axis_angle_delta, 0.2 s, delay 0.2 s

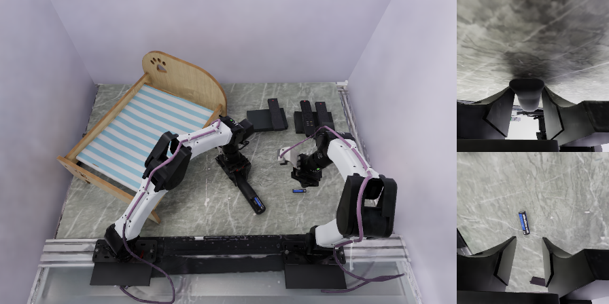R 237 -288 74, 2 37 -93, 99 -13 -3, 40. L 262 -68 15, -20 -13 -97, 53 -85 1, 41. Camera -168 -15 958, 50 -1 -86, 1 -100 2

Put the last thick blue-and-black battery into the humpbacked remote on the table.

right position: -1.6 -0.8 -1.7; rotation: 0.57 -0.17 0.81 14.5; gripper: 4.0
left rotation: -0.97 0.22 0.10 0.1; gripper: 0.0
